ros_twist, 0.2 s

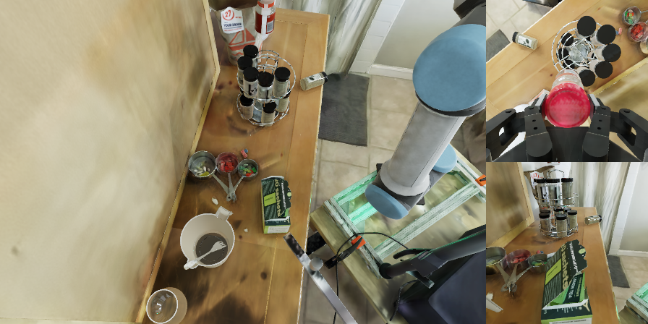R 485 -289 401, -1 1 -100, 67 75 0, 48. Camera 483 448 891, 4 -45 -89, -100 -8 0

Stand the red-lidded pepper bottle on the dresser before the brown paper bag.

twist: {linear: {x: -0.090, y: -0.193, z: -0.178}, angular: {x: 0.03, y: -0.01, z: 1.09}}
gripper: {position: 0.008}
